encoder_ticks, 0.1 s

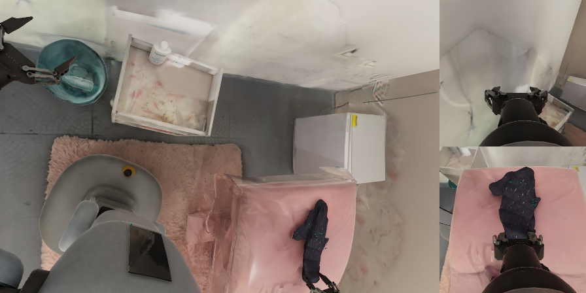R joints -51 -18 -68 48 95 31 -66, 58 -814 280, 29 13 -95, 39 -92 -1, 79. L joints 97 -61 -71 -133 -41 34 25, 418 323 403, 91 -29 -30, -30 -96 2, 103. Camera 268 131 1025, 14 -39 -91, 39 -83 41
1473,1844,1277,2591,3131,2402,1293,79,3156,1352,1236,530,1587,2440,2333,103

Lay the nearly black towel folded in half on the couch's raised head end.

1473,1843,1276,2590,3132,2400,1292,40,3156,1352,1236,530,1587,2440,2333,103
